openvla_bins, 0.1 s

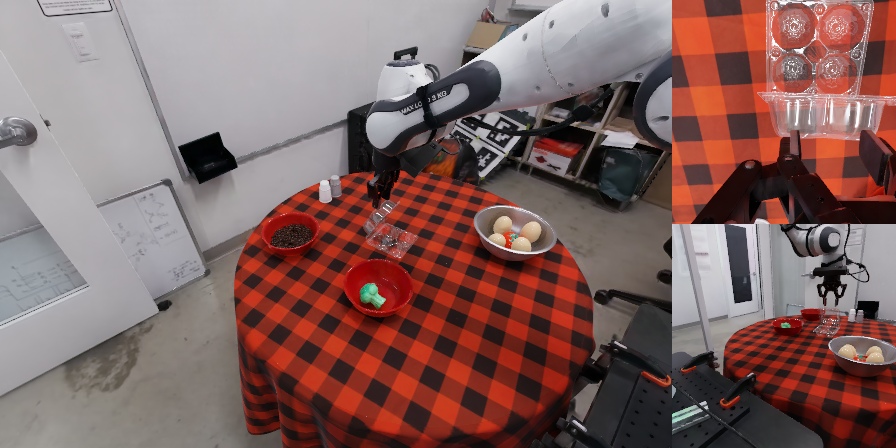R 119 -62 875, -3 74 68, -60 52 -60, 44. Camera 651, -4 -78 -63

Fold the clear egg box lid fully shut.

134 133 126 128 128 128 134
